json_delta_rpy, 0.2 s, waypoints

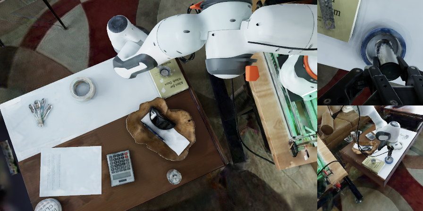R 588 -286 87, -1 0 -100, 88 48 0, 34. Camera 548 186 1271, -4 -20 -98, -98 21 0

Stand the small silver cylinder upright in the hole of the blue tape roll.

{"arm": {"position": {"x": 3.6, "y": -3.9, "z": -25.5}, "rotation": {"roll": -0.2, "pitch": -0.2, "yaw": 0.2}, "grip": 0.00}}
